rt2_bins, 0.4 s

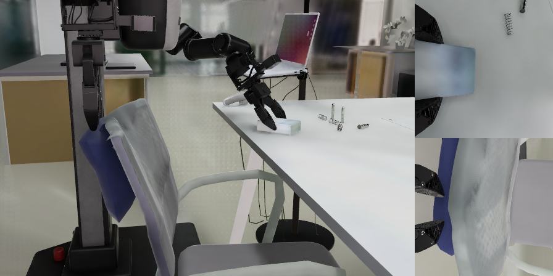R -132 -513 146, 0 0 -100, 0 -100 0, 38. L 422 -36 12, 47 -43 -77, -67 -74 0, 74. Camera -51 -1402 333, 16 96 -24, 99 -16 0

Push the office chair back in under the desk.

0 129 128 128 128 127 128 155 127 132 136 128 127 128 160
